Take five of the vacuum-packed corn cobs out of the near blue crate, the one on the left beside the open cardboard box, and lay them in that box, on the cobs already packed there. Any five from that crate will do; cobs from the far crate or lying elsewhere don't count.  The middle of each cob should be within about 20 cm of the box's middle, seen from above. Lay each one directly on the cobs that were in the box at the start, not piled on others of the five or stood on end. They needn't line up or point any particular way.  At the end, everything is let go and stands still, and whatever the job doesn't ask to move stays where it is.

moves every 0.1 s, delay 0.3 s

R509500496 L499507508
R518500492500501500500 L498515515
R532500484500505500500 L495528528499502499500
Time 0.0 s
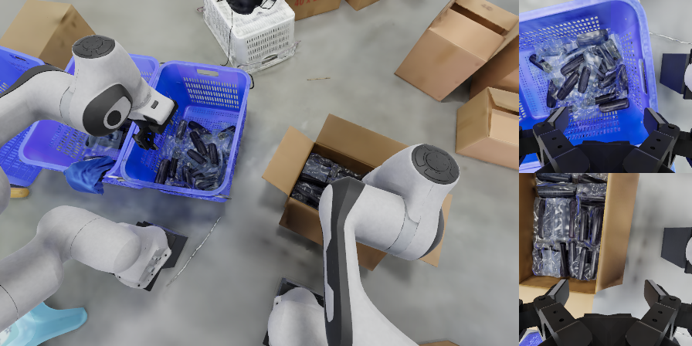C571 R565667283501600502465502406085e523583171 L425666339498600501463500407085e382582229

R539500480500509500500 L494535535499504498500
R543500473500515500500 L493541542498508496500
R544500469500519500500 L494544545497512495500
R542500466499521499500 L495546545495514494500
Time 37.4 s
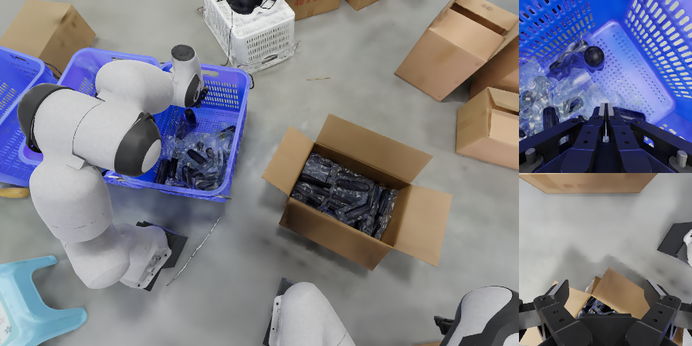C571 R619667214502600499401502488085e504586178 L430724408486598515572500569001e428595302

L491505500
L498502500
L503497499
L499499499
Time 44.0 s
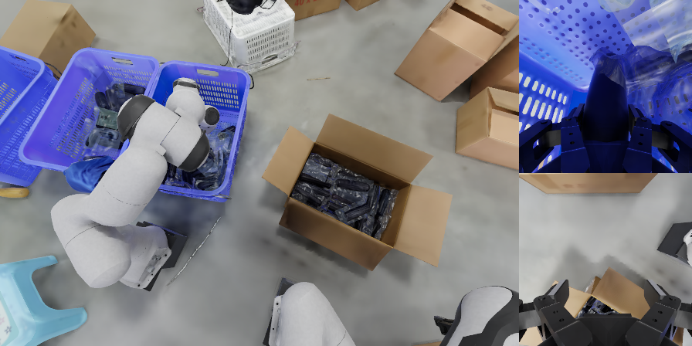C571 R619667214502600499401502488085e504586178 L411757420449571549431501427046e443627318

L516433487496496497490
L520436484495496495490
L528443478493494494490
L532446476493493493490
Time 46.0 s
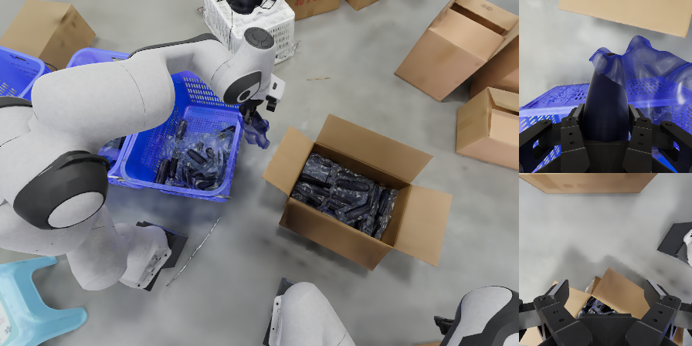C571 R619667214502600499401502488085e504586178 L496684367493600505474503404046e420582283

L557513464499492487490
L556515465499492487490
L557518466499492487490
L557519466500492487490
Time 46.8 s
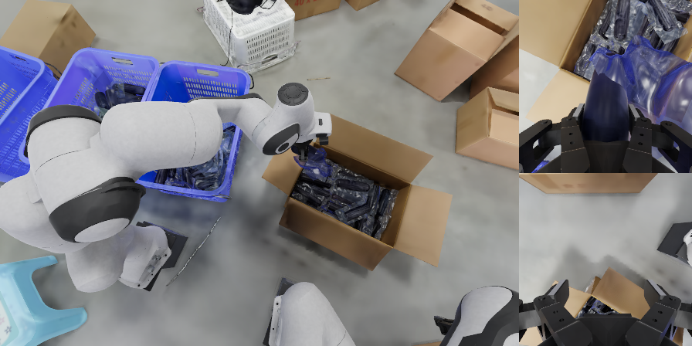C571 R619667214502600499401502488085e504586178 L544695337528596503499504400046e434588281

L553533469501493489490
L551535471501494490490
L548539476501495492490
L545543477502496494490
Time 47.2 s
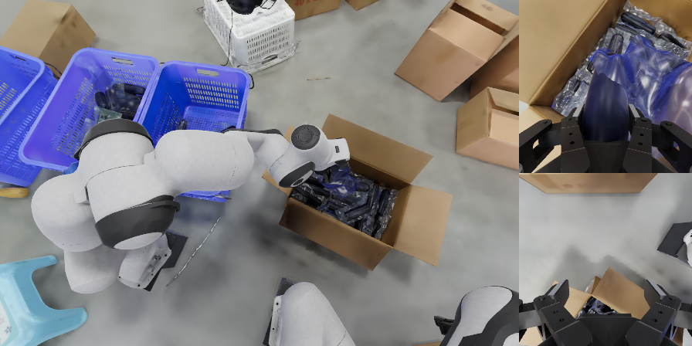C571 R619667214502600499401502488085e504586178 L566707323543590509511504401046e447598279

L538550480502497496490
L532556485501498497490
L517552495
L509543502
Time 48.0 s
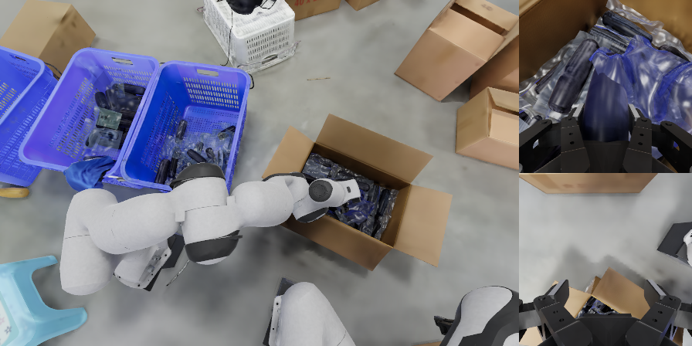C571 R619667214502600499401502488085e504586178 L590746309552584514519504402046e471632274

L501498501
L501498501
L501498501
hold
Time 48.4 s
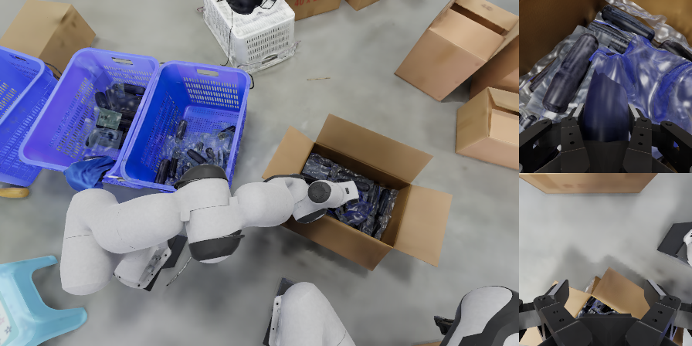C571 R619667214502600499401502488085e504586178 L591749309552584514519504402046e472635274

hold
hold
hold
L500503500
L500506500
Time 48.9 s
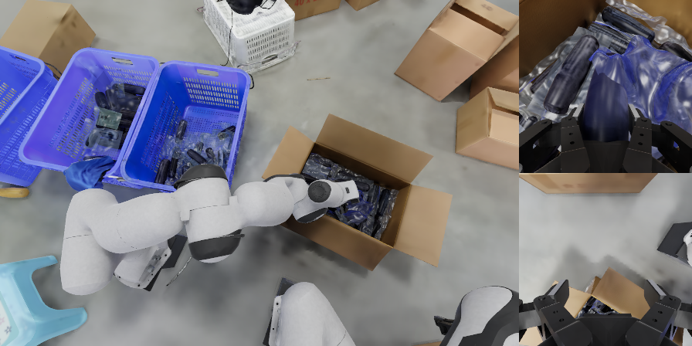C571 R619667214502600499401502488085e504586178 L591748309553584514519504402046e472635274

L500507500
L501507500
L501506500
L501504500
L501504501
L501505501
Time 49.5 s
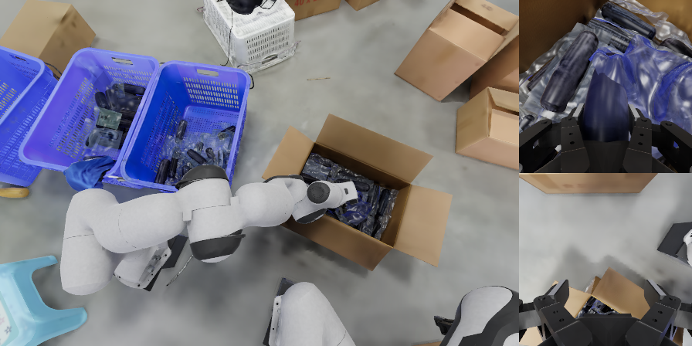C571 R619667214502600499401502488085e504586178 L591751309553584514519504402046e472637274

L501506500
L501507500
L501505500
L501506500
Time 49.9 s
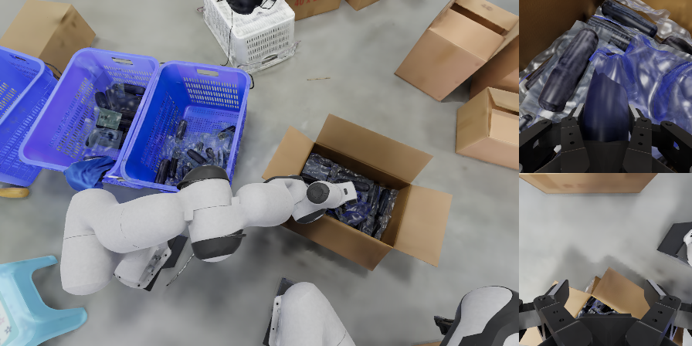C571 R619667214502600499401502488085e504586178 L591753309553584514519504402046e472638275

L500500500
hold
hold
hold
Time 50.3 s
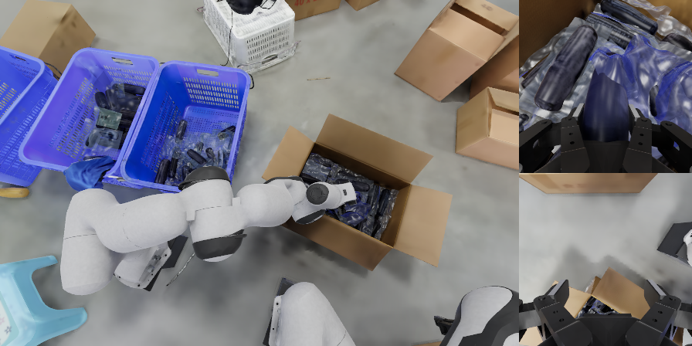C571 R619667214502600499401502488085e504586178 L591754309553584514519504402046e473640275

hold
hold
L500501500500500500514
L500501500500500500514
L500500500500500500514
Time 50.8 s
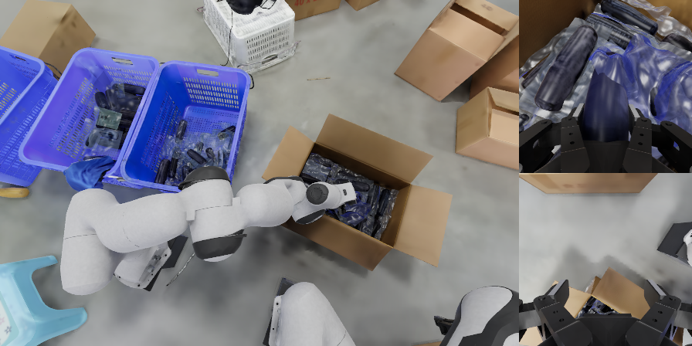C571 R619667214502600499401502488085e504586178 L591754309553584514519504402046e473640275

L500500500500500500508
hold
hold
hold
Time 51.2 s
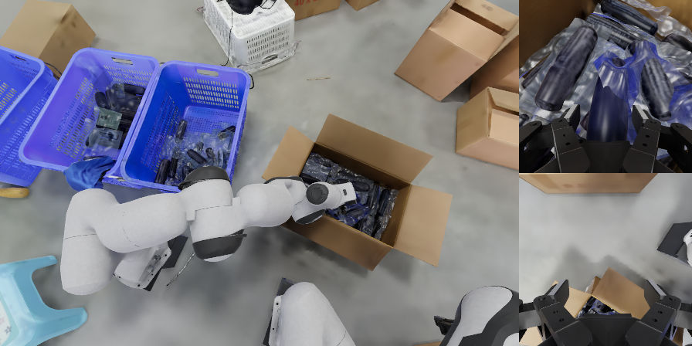C571 R619667214502600499401502488085e504586178 L591754309553584514519504402060e473640275

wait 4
L500489500
L500478500
L498459500
L495449501
L481446509
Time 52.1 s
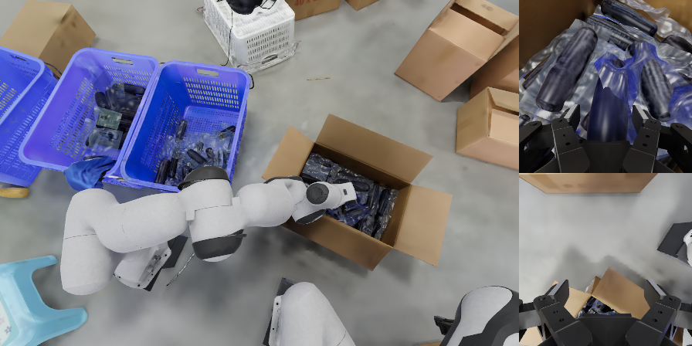C571 R619667214502600499401502488085e504586178 L591752309553583514519504402060e472637275

L467448517
L453458526499499502500
L449463527498498502500
L447470527498498502500
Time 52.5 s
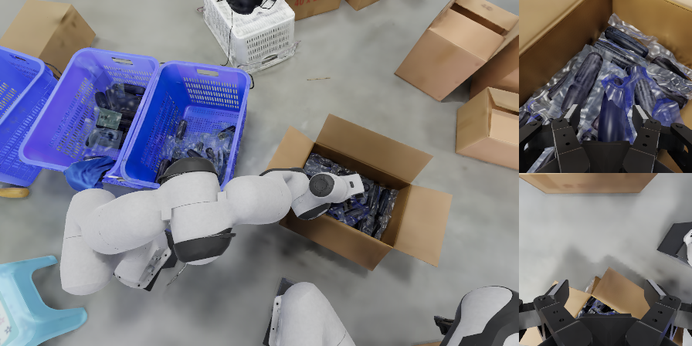C571 R619667214502600499401502488085e504586178 L587731311553584514519504402060e466621274

L446473528498498502500
L444477529497497502500
L444480531497497503500
L443483531497497503500
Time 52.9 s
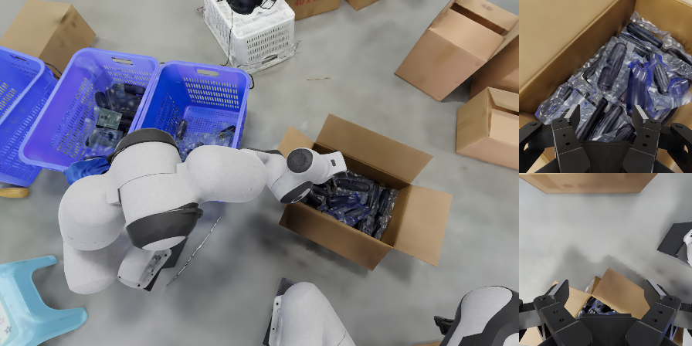C571 R619667214502600499401502488085e504586178 L567716323550585514522503403060e452602280

L444484530497497503500
L444486530497497502500
L443488532497497502500
L444491532497497502500
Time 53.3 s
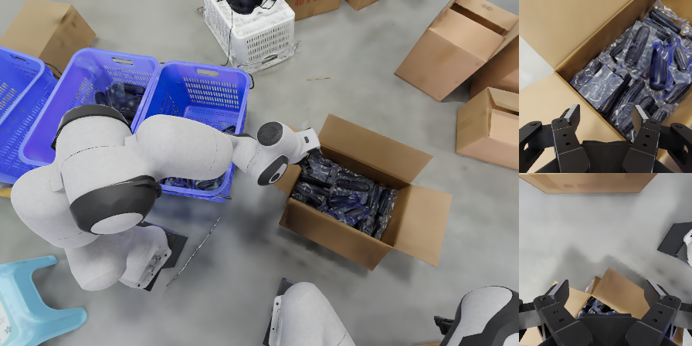C571 R619667214502600499401502488085e504586178 L544708337546588513528500404060e436590284

L444493532497497503500
L445495532497497502500
L444497533497497502500
L443501535497497502500
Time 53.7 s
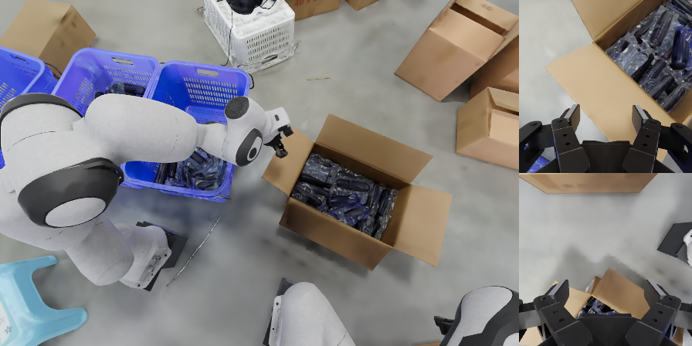C571 R619667214502600499401502488085e504586178 L520704351543590512533497406060e423584285

L444503534496497503500
L446506535496497502500
L447507535497497502500
L448512536497497502500
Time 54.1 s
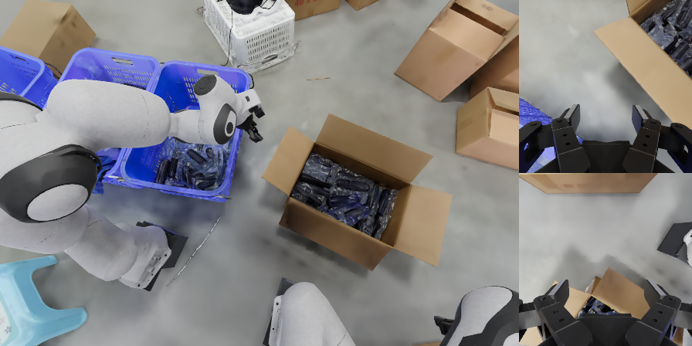C571 R619667214502600499401502488085e504586178 L496703365539591510538494408060e415581285

L449517536497497502500
L452524537496497502500
L454528537496497502500
L461536535497498502500
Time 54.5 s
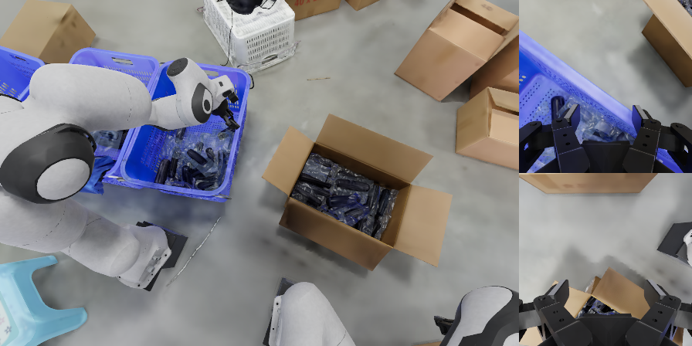C571 R619667214502600499401502488085e504586178 L473707380536593508543491410060e411582291

L464542535497498502500
L474551530497498502500
L482556527498498501500
L496561520
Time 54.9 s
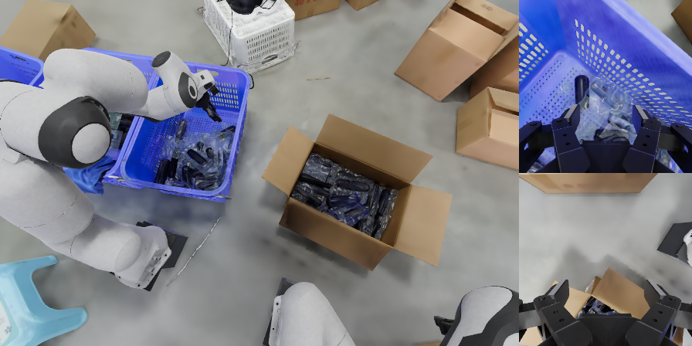C571 R619667214502600499401502488085e504586178 L453721394533594505547488413060e410589304

L504564515500499500500
L511554510
L512543507
L510524504
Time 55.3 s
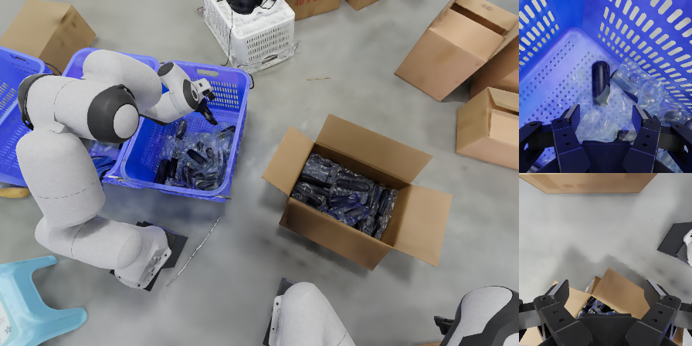C571 R619667214502600499401502488085e504586178 L447745403531595502549486414060e412604321

L506515502
L502506502
hold
hold
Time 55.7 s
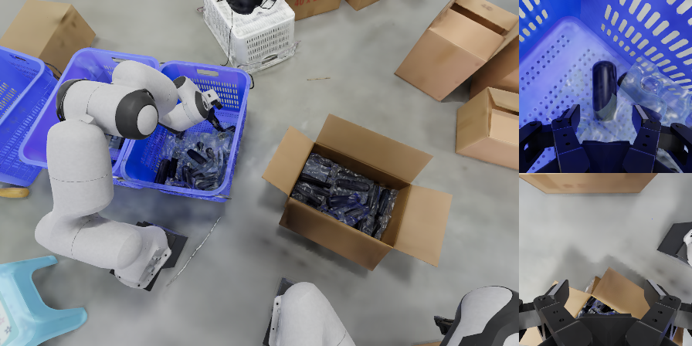C571 R619667214502600499401502488085e504586178 L451761405531595502549486414060e415617329

hold
hold
hold
hold
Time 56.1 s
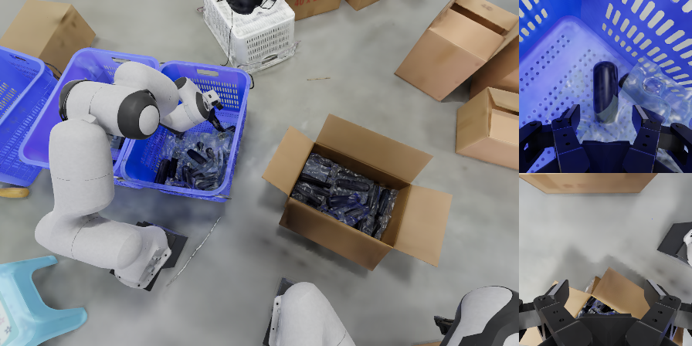C571 R619667214502600499401502488085e504586178 L451762405531595503550486414060e415618330

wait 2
L501511499
L501523498
L505534498499499500500
L508535500
L510528503
L509525503
L506518502
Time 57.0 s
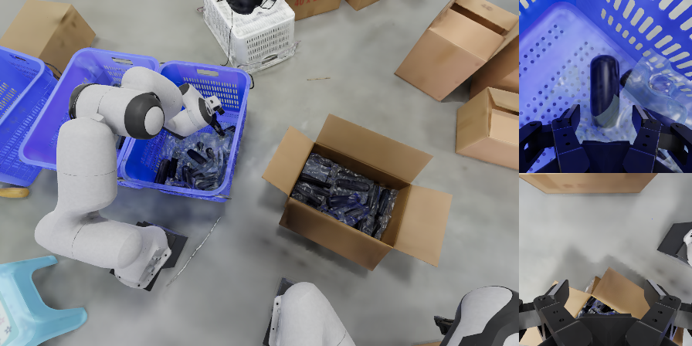C571 R619667214502600499401502488085e504586178 L452772404531595502550485415060e415625333

L505513502
L502505501500499500460
L501501500500499500460
L500500499500500500460
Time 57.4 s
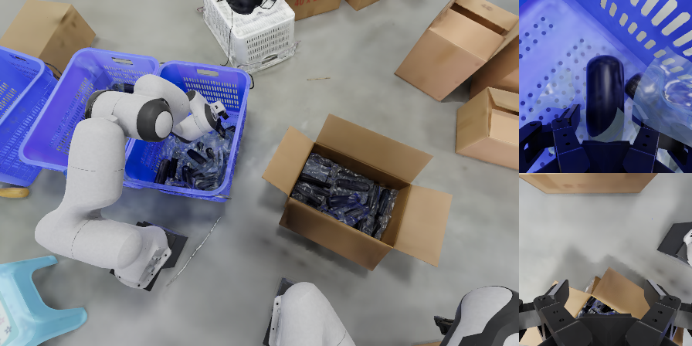C571 R619667214502600499401502488085e504586178 L455781405531595502550485415060e417633336

L500500500500500500460
L500500499500500500460
L500500499500500500460
L500500499500500500460
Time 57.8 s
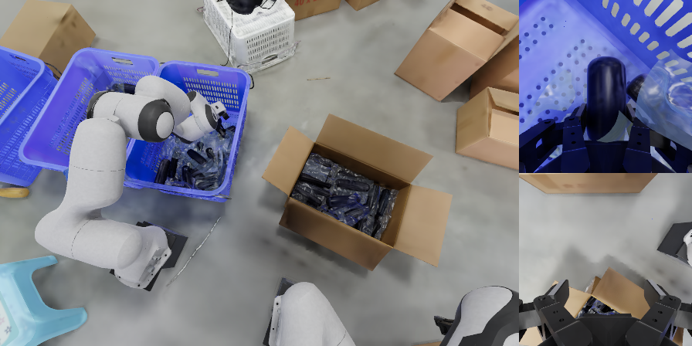C571 R619667214502600499401502488085e504586178 L455782405532595502551485415041e417634336

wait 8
L500489500
L500477500
L500456501
L500445502
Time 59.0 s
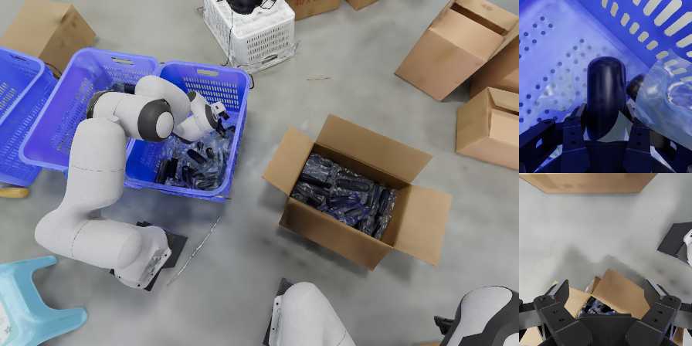C571 R619667214502600499401502488085e504586178 L455782405532595502551485415041e417633335

L499436500
L499432500
L498430499
L498429500500501502490
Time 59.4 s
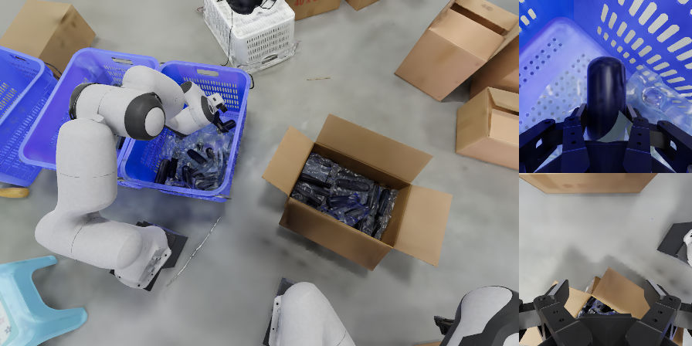C571 R619667214502600499401502488085e504586178 L456764405532595503551485415041e416620330

L499431499501501502490
L501431499501501502490
L510434493501502502490
L519437489501502503490
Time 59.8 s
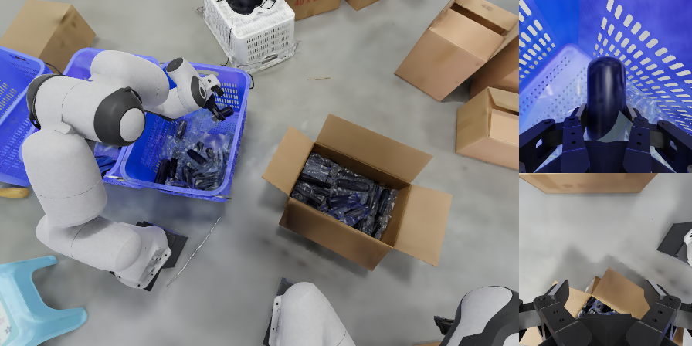C571 R619667214502600499401502488085e504586178 L456735405532595503550486414041e414601317

L537449480502502503490
L546460474502502503490
L553476469502502502490
L555484469502502502490
